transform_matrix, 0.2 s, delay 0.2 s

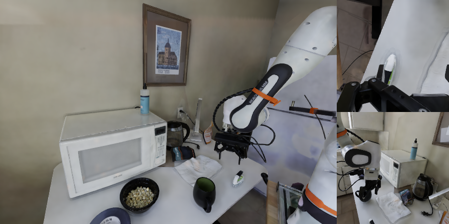R 303 -137 172, -9 -2 -100, 99 8 -9, 88. Camera 210 545 606, 57 -77 -29, -80 -60 4
matrix: -0.083 0.992 -0.093 0.303 0.997 0.082 -0.016 -0.137 -0.008 -0.094 -0.996 0.172; gripper: 0.088

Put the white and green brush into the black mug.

matrix: 0.184 0.983 -0.011 0.257 0.983 -0.184 0.002 -0.203 0.000 -0.011 -1.000 0.099
